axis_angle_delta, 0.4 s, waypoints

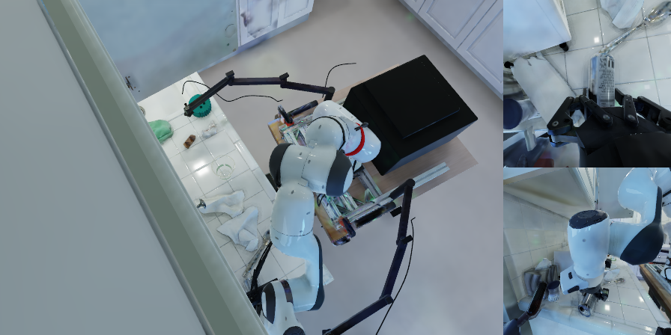R 501 333 25, 11 -40 -91, -99 4 -14, 67. Camera 523 327 1351, -17 -33 -93, -89 46 0

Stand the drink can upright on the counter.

position: 0.0 0.3 -0.2; rotation: 0.56 -0.64 -0.52 1.8; gripper: 5.6
